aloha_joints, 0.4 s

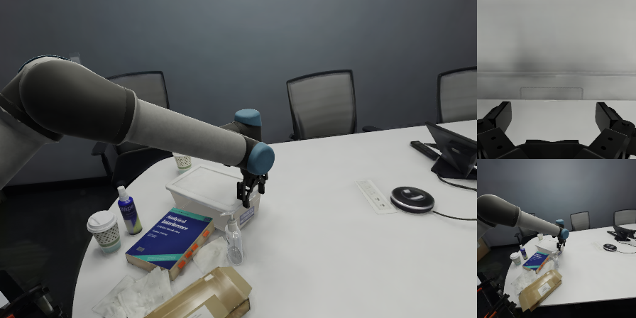R joints -199 -34 66 -123 -90 -106, 784 -131 115, 0 0 -100, 100 -6 0, 85. Camera 134 -552 670, 72 52 -46, 54 -83 -9
[-3.477, -0.587, 1.158, -2.144, -1.569, -1.847, 1.00]

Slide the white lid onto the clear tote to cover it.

[-3.491, -0.641, 1.142, -2.075, -1.568, -1.865, 1.00]
